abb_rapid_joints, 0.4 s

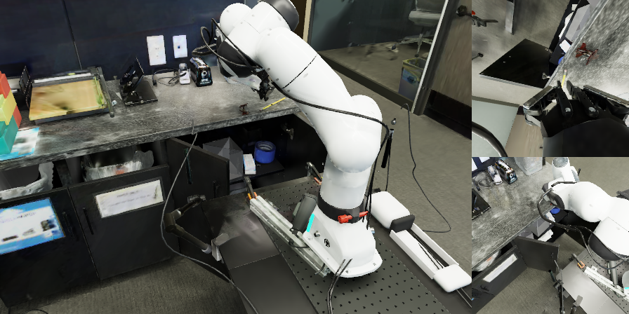R joints 52 50 -59 -105 36 143 39, 693 -52 455, 20 -29 -94, 85 53 2, 21. Camera -589 482 1097, 78 -25 -57, -30 -95 0
MoveAbsJ [52.1,50.2,-59.0,-105.3,36.2,142.7,39.2], vmax, fine, tool0;
g_MoveTo 20.6;

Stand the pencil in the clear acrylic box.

MoveAbsJ [52.2,53.6,-60.6,-101.4,35.5,139.7,43.5], vmax, fine, tool0;
g_MoveTo 19.8;
